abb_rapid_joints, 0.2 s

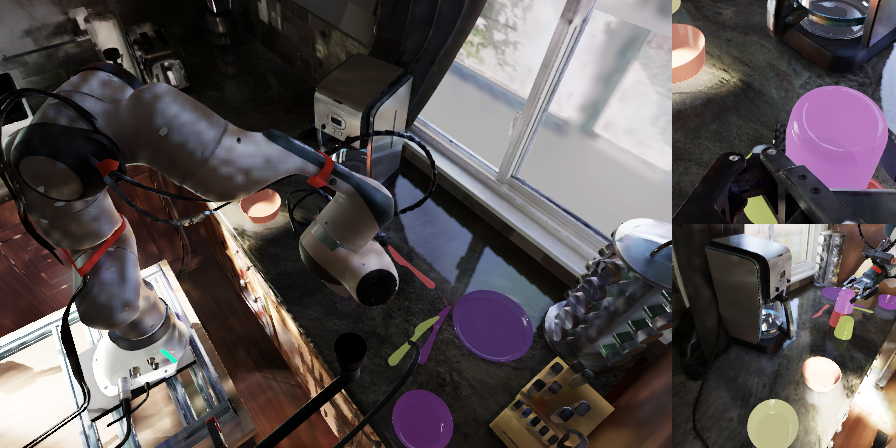R joints -11 3 -25 -133 61 108 45, 488 -113 156, 37 73 -57, 89 -46 0, 65. Camera 107 -614 915, 37 54 -76, 82 -57 0
MoveAbsJ [-11.0,3.4,-25.1,-132.6,60.6,108.0,44.6], vmax, fine, tool0;
g_MoveTo 65.0;

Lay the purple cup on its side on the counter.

MoveAbsJ [-10.0,1.7,-24.6,-129.9,54.1,111.7,51.5], vmax, fine, tool0;
g_MoveTo 24.5;
